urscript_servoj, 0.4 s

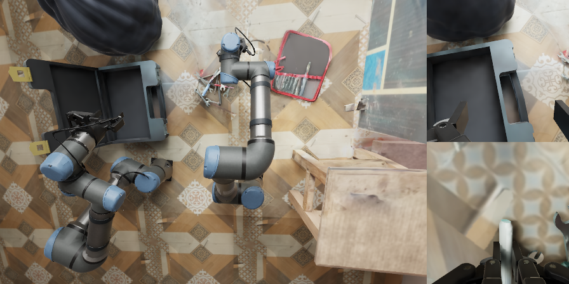R joints 95 -51 82 -116 -84 44, 656 -58 19, -11 9 -99, -64 -77 0, 13. L joints 73 -126 112 -104 -80 -17, 376 347 419, 48 1 -87, 2 -100 -1, 88. Camera 470 -143 1175, -21 9 -97, 10 -99 -12
servoj([1.6581, -0.8834, 1.4351, -2.0193, -1.4616, 0.7611]) # right
rq_move(217) # right
servoj([1.2680, -2.1993, 1.9620, -1.8167, -1.4025, -0.2922]) # left
rq_move(0) # left

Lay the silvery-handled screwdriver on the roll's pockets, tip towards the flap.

servoj([1.6560, -0.9092, 1.4092, -1.9677, -1.4618, 0.7588]) # right
rq_move(254) # right
